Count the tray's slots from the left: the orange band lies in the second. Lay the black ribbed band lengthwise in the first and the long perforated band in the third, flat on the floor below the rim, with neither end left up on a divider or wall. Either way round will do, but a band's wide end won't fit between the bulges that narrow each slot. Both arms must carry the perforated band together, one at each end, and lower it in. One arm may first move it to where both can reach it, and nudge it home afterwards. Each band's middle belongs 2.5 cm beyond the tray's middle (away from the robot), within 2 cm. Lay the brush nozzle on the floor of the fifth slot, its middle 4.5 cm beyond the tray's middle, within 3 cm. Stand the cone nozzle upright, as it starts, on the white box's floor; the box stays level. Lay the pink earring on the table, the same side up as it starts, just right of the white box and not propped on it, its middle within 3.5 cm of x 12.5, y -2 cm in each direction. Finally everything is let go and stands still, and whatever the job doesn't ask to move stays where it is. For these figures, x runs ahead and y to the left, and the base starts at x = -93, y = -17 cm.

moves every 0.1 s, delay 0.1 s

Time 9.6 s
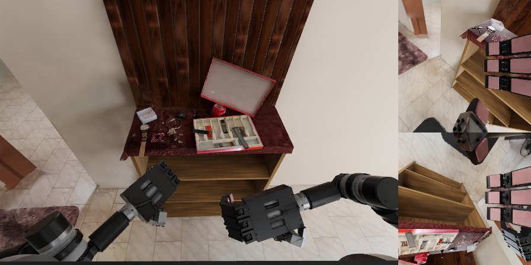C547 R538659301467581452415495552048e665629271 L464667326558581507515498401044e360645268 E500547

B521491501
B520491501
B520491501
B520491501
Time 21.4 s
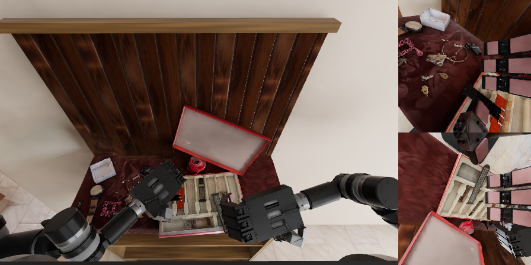C547 R539659303467581452414495551048e667629276 L468671331559581507515497401039e364640279 E500547

hold
hold
L502503500501499500500
L503506501
L504510500501499500500e506516474
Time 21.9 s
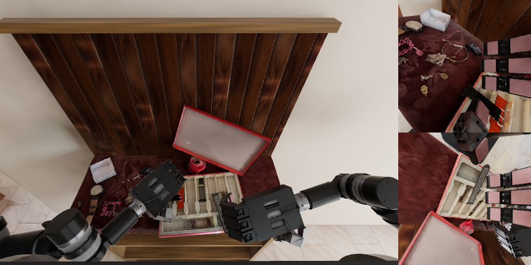C547 R539659303467581452414495551048e667629276 L469672332559580508516498401039e365642276 E500547

L504512501501498499500e508520466
L503515498
L502513499500498500500
L501510500e505509481
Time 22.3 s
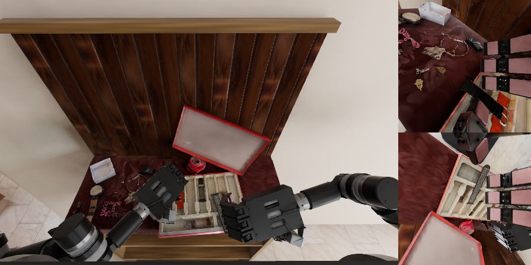C547 R539659303467581452414495551048e667629276 L470677332559580511519499402039e367647268 E500547

L501507499e503508482
L499505499
L500502500499500501500
L500501500498500501495
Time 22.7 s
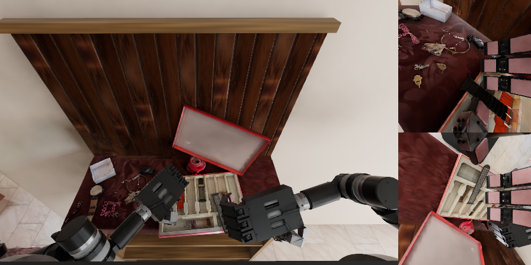C547 R539659303467581452414495551048e667629276 L470679332558580511519499402039e368649264 E500547

L500501500498500501495
L500501501499500501495
L501500501499500500495
L500498500500500500496
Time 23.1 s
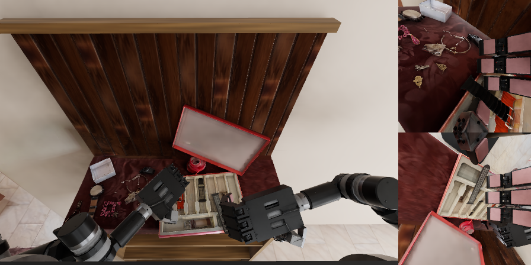C547 R539659303467581452414495551048e667629276 L471679332558581509519497402028e369648266 E500547

L500497500
L500493500
L500488500
L500486500
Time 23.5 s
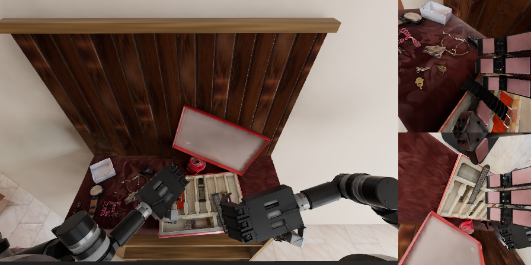C547 R539659303467581452414495551048e667629276 L470676332557581509519497402021e369648267 E500547

L500485500
L501489500
L501493500
L500496500e499496509
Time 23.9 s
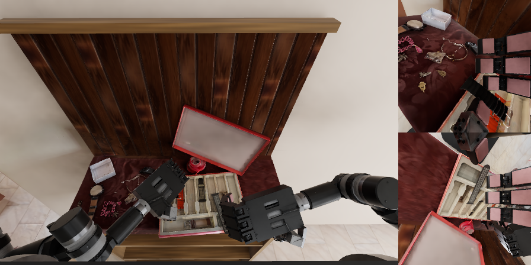C547 R539659303467581452414495551048e667629276 L470672332558581509519497402021e369647270 E500547

Le499497508
hold
hold
hold
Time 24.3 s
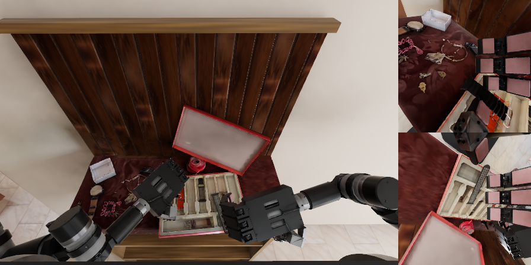C547 R539659303467581452414495551048e667629276 L471671332558581509519497402021e368645272 E500547

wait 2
L500500501501504500500
L501499501503507499500
L501497503505512498500
L501496503507517497500
L499496505508520496500
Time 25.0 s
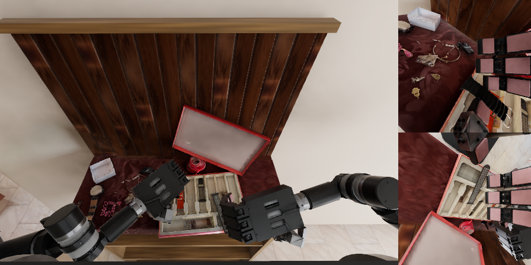C547 R539659303467581452414495551048e667629276 L472669332562578503500504400021e358640274 E500547

L499497505509522496500
L498498507508522497500e467483496
L498500506507522497500e475487497
L498500506505523497500
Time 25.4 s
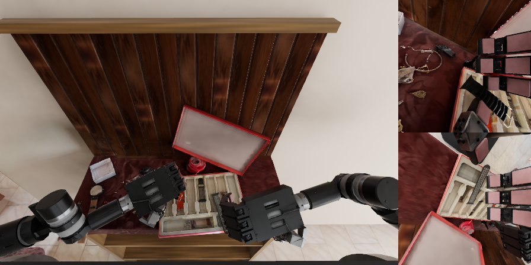C547 R539659303467581452414495551048e667629276 L473668334566574489466517407021e344633275 E500547

L498501507505524499500
L499501508505524500500
L500503507504525502500e511495519
L500504507504526507500e518491529
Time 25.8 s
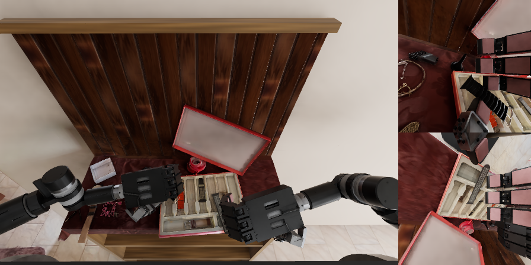C547 R539659303467581452414495551048e667629276 L473669335558575469434522428021e344626283 E500547

L501505508506526510500
L502504508507525514500
L502505507508524517500
L502505506509520515500e533487530
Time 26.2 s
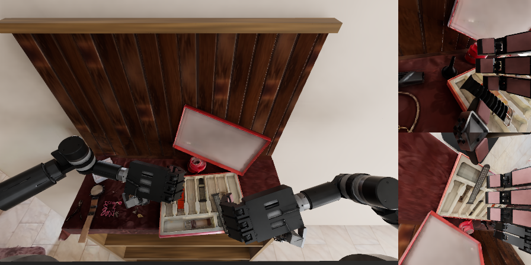C547 R539659303467581452414495551048e667629276 L473672338526588460408510461021e354620298 E500547

L503505505509517513500e531490523
L502504503506512509500
L502502502504507506500
L501501501502503503500
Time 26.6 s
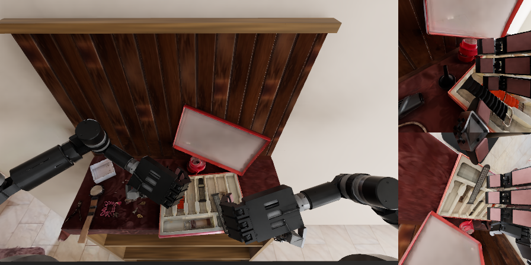C547 R539659303467581452414495551048e667629276 L474673339506594465402498479021e363616306 E500547

Le504507497
Le502508495
hold
hold
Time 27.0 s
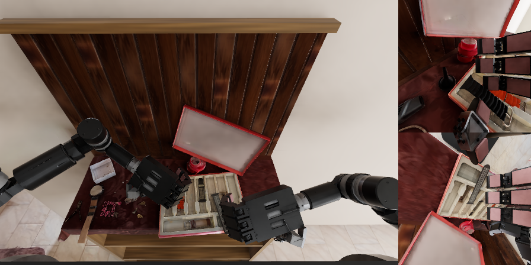C547 R539659303467581452414495551048e667629276 L474673339505594466402498479021e365616306 E500547

hold
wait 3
L500502500
L499502500501500501500
L499503499502500502500
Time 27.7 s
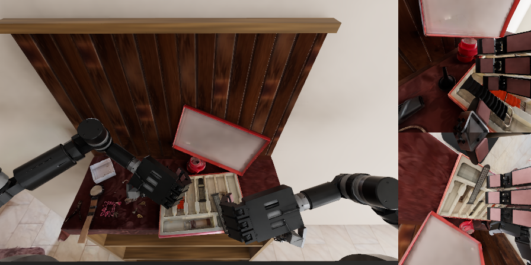C547 R539659303467581452414495551048e667629276 L474674339505594466402498479021e365617306 E500547

L500504499502499502500e506515490
L500504498502499502500e508520487
L501504496502500502500
L501504495
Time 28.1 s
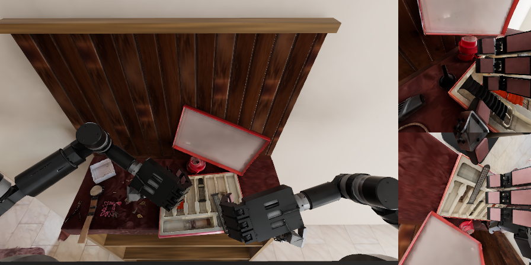C547 R539659303467581452414495551048e667629276 L473675338501595469403494478021e367622302 E500547

L501503494e505514490
L500502493e507518486
L502500493
L501500494
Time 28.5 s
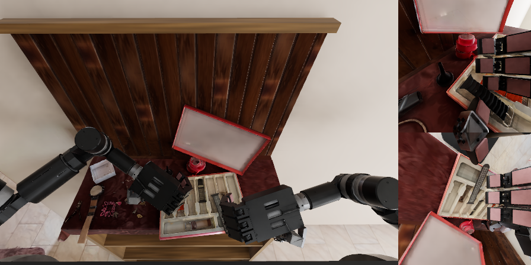C547 R539659303467581452414495551048e667629276 L474676336501595469402494479021e368626299 E500547

L500500494
L500501496e505511491
L500501498e508512490
L501500498
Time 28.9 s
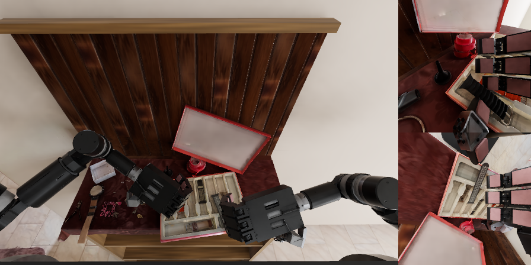C547 R539659303467581452414495551048e667629276 L474676334501595469402494479021e369628297 E500547

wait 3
L500499501
hold
L500497500501499501500
L500494500501498501500
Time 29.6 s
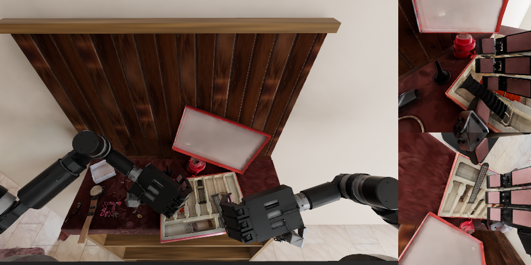C547 R539659303467581452414495551048e667629276 L474675334501595470403494478021e369629296 E500547

L500493499500498500500
L500494497500497501500e500505495
L500496496e500506494
L501497494
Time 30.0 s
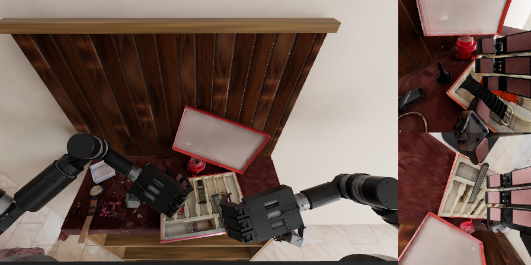C547 R539659303467581452414495551048e667629276 L474673333501595470404493475021e369630295 E500547

L501499494
L501502495
L500504497
L500505498
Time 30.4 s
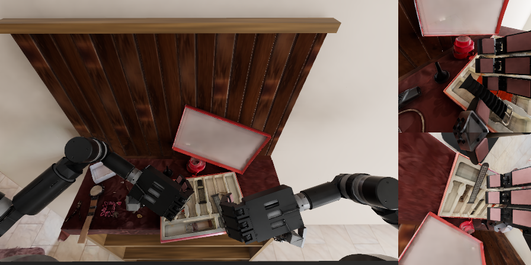C547 R539659303467581452414495551048e667629276 L474673331501595470404493475021e368631293 E500547

L500505499
L500505500
L500504500
L500503500
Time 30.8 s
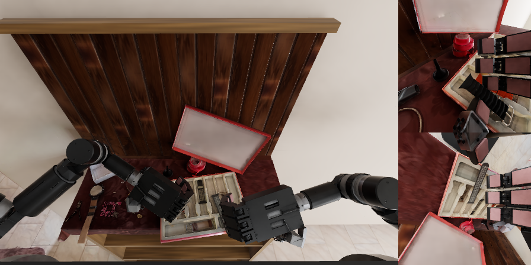C547 R539659303467581452414495551048e667629276 L474675330501595470404493475021e368631293 E500547

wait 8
L501500500
hold
hold
L501501500
hold
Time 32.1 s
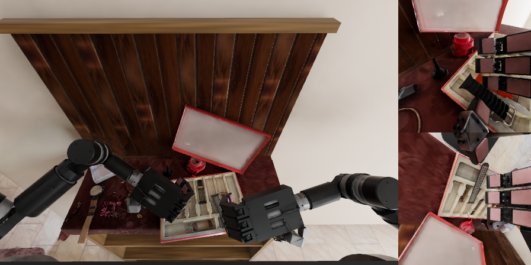C547 R539659303467581452414495551048e667629276 L475675330501595470404493475021e369632293 E500547

hold
hold
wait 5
L499501500500499500500
hold
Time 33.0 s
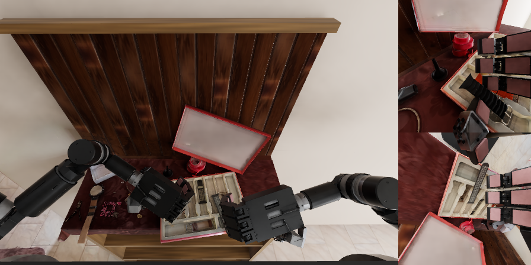C547 R539659303467581452414495551048e667629276 L475675330501595470404493474021e369632293 E500547

hold
L499501500500499500500
hold
hold
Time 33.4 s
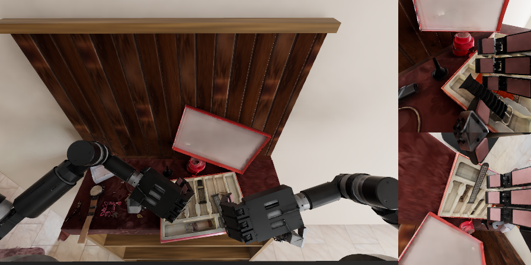C547 R539659303467581452414495551048e667629276 L475676330501595470404493473021e368632292 E500547

hold
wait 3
L500500500500499500508
L500500500500499500508
hold
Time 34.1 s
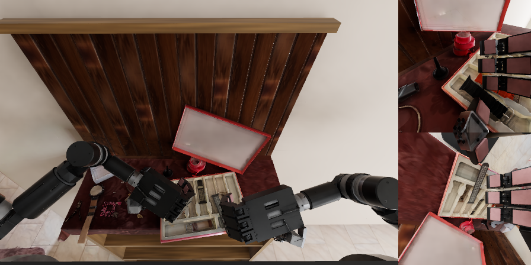C547 R539659303467581452414495551048e667629276 L474676330501595470404493472028e368632292 E500547

hold
hold
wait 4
L500498500
L499496501499500499500
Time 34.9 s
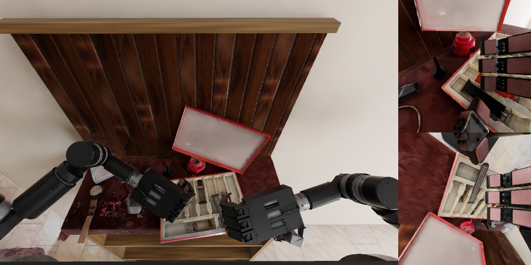C547 R539659303467581452414495551048e667629276 L474675330501595470404493472028e367632291 E500547

R499500501 L495494505496497495511
R499501501500501500500 L492493508494494492511
R496502506499506499500e495508494 L485494513491490489519
R493504509499509498500e492510493 L480494518489487487517
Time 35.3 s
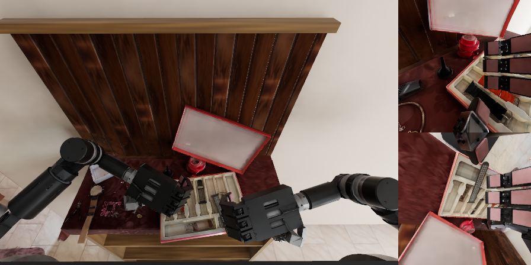C547 R539659304467581452415496553048e666630276 L472673333512592464406500466045e365633289 E500547

R489505513499513498500 L479497518490487489520
R487506517498516497500 L481499517491487491514
R486505517499516497507 L486500512493491494510
R486505518499516498507e470526484 L490501508496494497505
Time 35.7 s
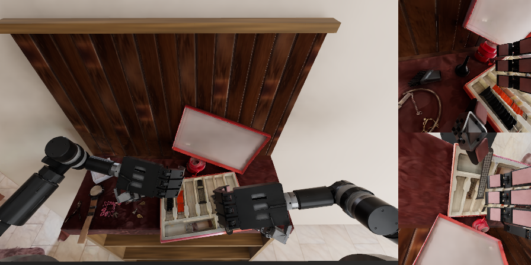C547 R534662312460582459431502572053e659636272 L463671341535583456415508448075e359636282 E500547

R485506518498517498505e461531477 L496500504498497499500
R485507518497518498500
R484506519497519499505
R483506520496520499500
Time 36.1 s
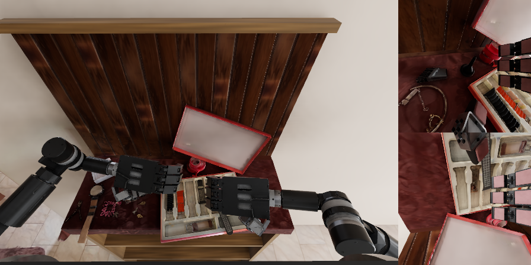C547 R529665321452582468454508588062e642647263 L462671342537581455416508446076e359636281 E500547

R484506518496518499500
R485505516497516499500
R489503511498512499500e457509480
R492501506498508500500e469505485
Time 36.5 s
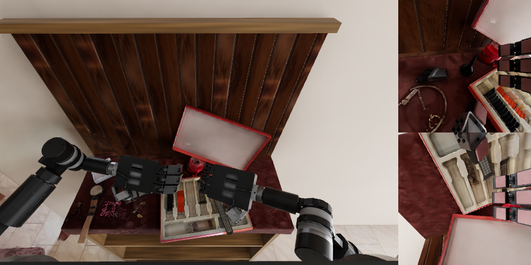C547 R523667328448582476476513596063e622654254 L462671342537581455416508446076e359636281 E500547

R496501503499504501500
hold
hold
hold
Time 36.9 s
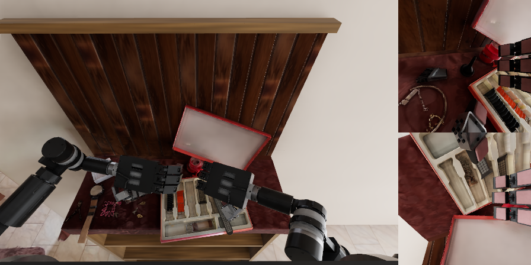C547 R522667329447581477479513597063e617655251 L462671342537581455416508446076e359636281 E500547

hold
L500502500
L501504500
L502507500
L502509500
L501507499
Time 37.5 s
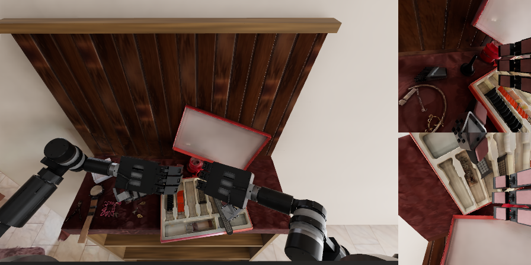C547 R522667329446581477479513597063e617655251 L463674342537581455416508446076e359637281 E500547

L500505499
L498503500
L496502499
L494501499
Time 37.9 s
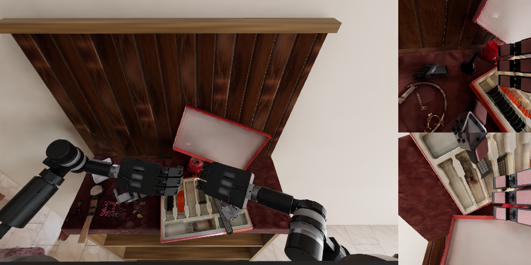C547 R522667329446581477479513597063e617655251 L462675342537581455416508446076e359637280 E500547

L494501499
L493501499
L493501499
L493501499
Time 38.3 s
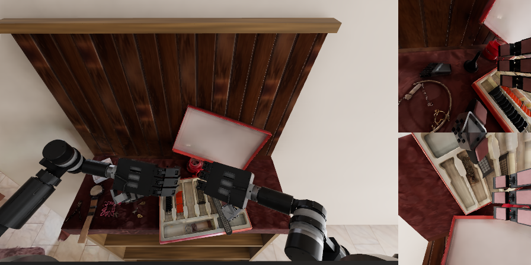C547 R522667329446581477479513597063e617655251 L459675341537581455416508446076e358637279 E500547

L494502498
L495504498
L495505498
L496506499
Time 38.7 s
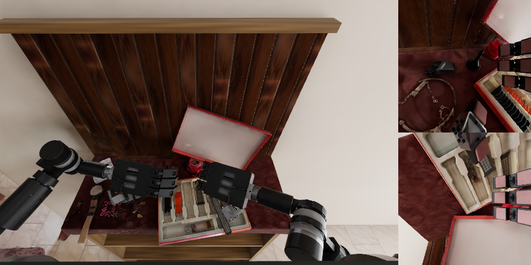C547 R522667329446581477479513597063e617655251 L457676341537582455416508446076e357637278 E500547

L498506499
L499505498
L499505498
L499504499
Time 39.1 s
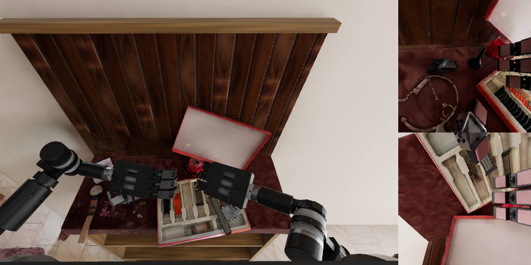C547 R522667329446581477479513597063e617655251 L457677341537582456416508446076e357637278 E500547

L499502499
L499497499
L499493499
L498487499
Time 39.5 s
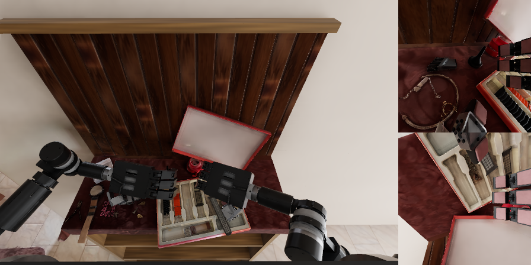C547 R522667329446581477479513597063e617655251 L456676340537581455416508446076e356637278 E500547

L498482499
L498485500
L498490500
L499495500
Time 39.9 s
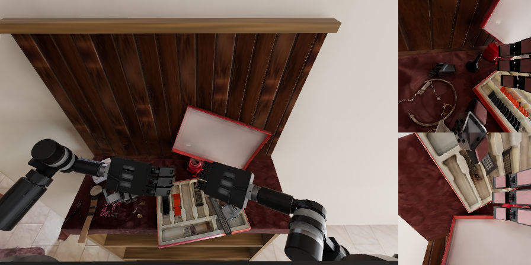C547 R522667329446581477479513597063e617655251 L456670339537581455416508446076e354636278 E500547

hold
hold
hold
L503502493499497498500
L506505485497495497500
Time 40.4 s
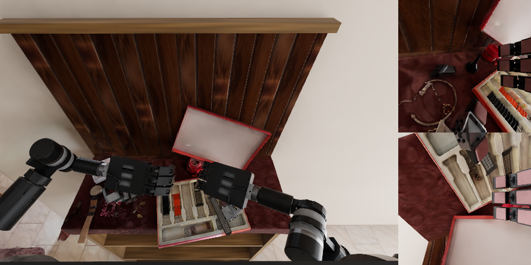C547 R523667329446581477479513597063e617655251 L456670339539581455418509444076e353637275 E500547

L510510474494491497510
L513513467492488495510
L510516471494491496505
L506517481496494498500
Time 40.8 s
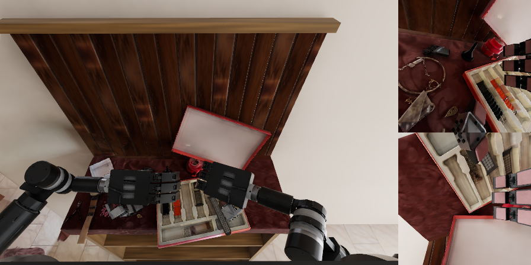C547 R522667329446581477479513597063e617655251 L460674329549575455426508433086e352642263 E500547

L504513491498498499500
L502510497
L504506502
L506503503
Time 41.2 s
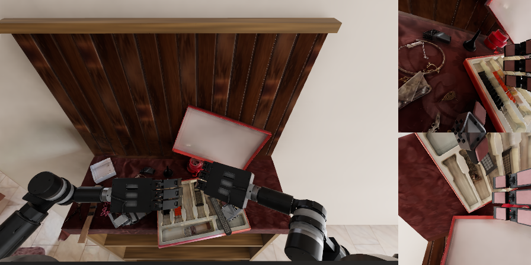C547 R522667329446581477479513597063e617655251 L462679326551573454428507431087e353644259 E500547

L506501505
L506500507
L506500508
L505500508
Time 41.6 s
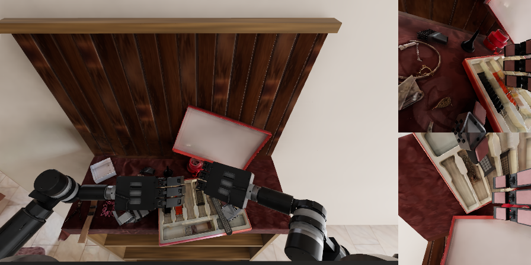C547 R522667329446581477479513597063e617655251 L465679328551573454428507431087e355644261 E500547

L504500507
L503500505
L501500503
L499499501
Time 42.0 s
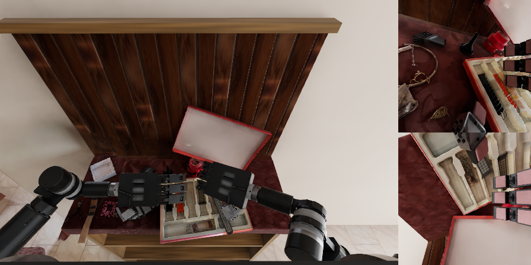C547 R522667329446581477479513597063e617655251 L466679331551573454428507431087e356644263 E500547

L496493499
L493487498
L490482499
L489479499
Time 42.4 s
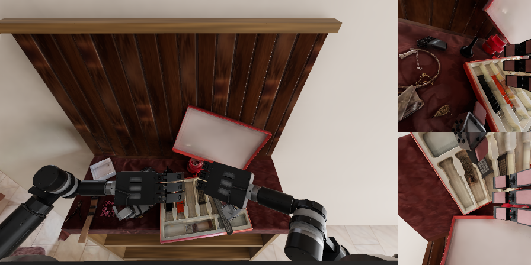C547 R522667329446581477479513597063e617655251 L463674330551573454428507431087e354643263 E500547

L492484500
L494490500
L497495500
hold
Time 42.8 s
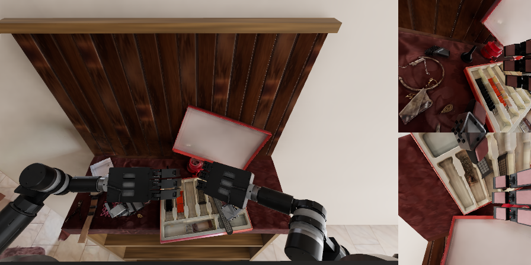C547 R522667329446581477479513597063e616655251 L461669330551573454428507431087e351641263 E500547

hold
hold
R500503500500502499500
R499505500500505499500
R498508499500506499500
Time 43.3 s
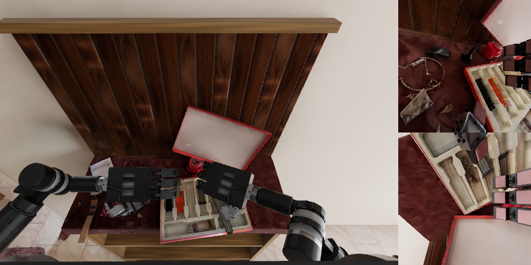C547 R522668329446582480483513598063e614655248 L461668330551573454428507431087e350641263 E500547

R498510499499507499500
R498511498499506500500e476501474
R498510498500504500500e478500474
R499507496
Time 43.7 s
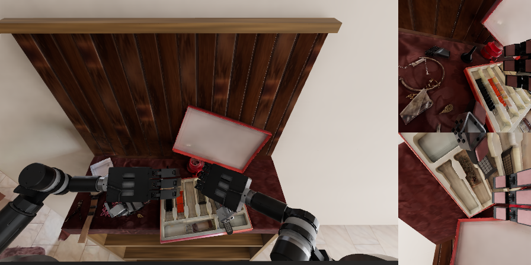C547 R522672329446583484491513599063e607656240 L461668330551573454428507431087e350641263 E500547

R499504494
R500502492
R501501491e490499482
R501501490e487498479
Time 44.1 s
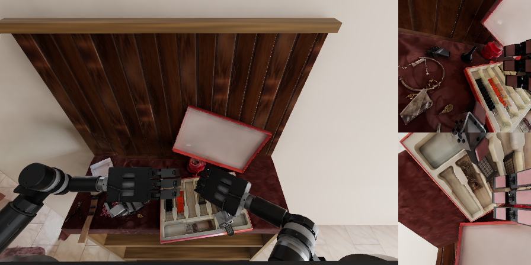C547 R522673326446583484492513599063e604655234 L461668330551573454428507431087e350641263 E500547

R500501487
R501500488
R501500489
R501501491e488496481
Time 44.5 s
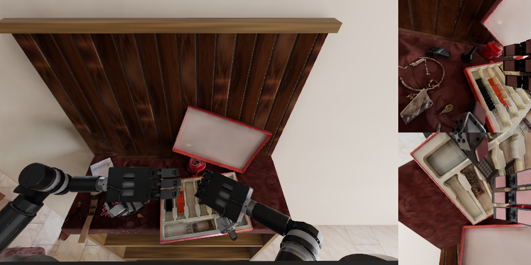C547 R522673321446582484492514599063e601655227 L461668330551573454428507431087e350641263 E500547

R501501492e485495481
R500498493
R500496497
R500493499
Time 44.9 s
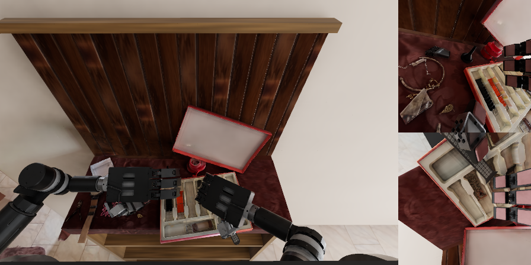C547 R523672319446582484492514599063e598653222 L461668330551573454428507431087e350641263 E500547

R500490500500498500500e489498500
R501489499501493499500e499501509
R501490496501490500500
R503495494502485500500
